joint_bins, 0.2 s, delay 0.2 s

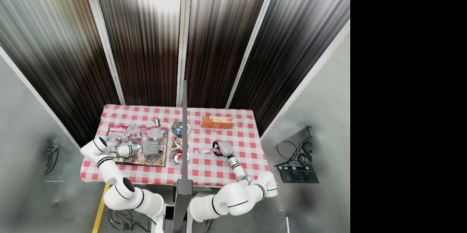R joints 25 -94 10 -60 -96 63 13, 415 -227 75, 7 74 -67, 89 26 37, 24, tips -22 99 110, -39 120 136, -35 88 77, -47 85 61, -66 89 51. L joints -51 -79 11 -68 118 60 18, 375 180 75, 19 4 -98, 12 -99 -1, 93, tips 9 76 135, 22 156 141, 29 86 94, 42 85 73, 60 88 60. Camera -195 20 1352, 56 2 -83, 7 -100 2

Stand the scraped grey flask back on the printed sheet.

128 128 128 128 128 128 128 0 128 128 128 128 128 128 128 128 128 128 128 128 128 128 128 129 125 128 132 128 129 127 171 128 128 128 128 128 128 128 128 128 128 128 128 128 128 128
